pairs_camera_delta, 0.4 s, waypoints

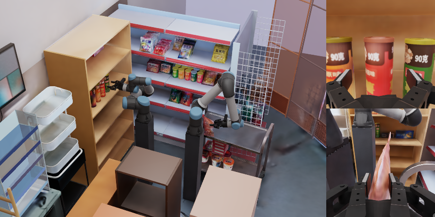R 470 148 3917, -94 2 34, 27 -56 78, 28. L -528 -242 4019, -94 -21 28, 35 -55 76, 82. Camera 2003, 0 -81 -59

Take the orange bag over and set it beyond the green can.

R: position x=-80 y=-173 z=+27 rotation rx=-0.1 ry=-9.7 rz=-7.6 grip=-1 | L: position x=+0 y=+0 z=+0 grip=+1
